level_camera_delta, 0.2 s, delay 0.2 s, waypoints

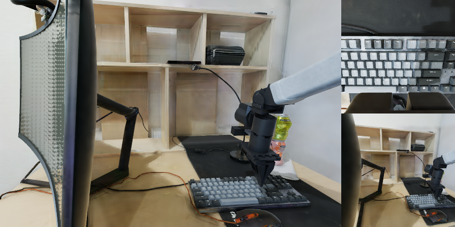R 271 279 450, -1 98 18, 100 0 9, 0. Camera 369, 0 16 99, 100 -1 0

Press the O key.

R496505534501500500500
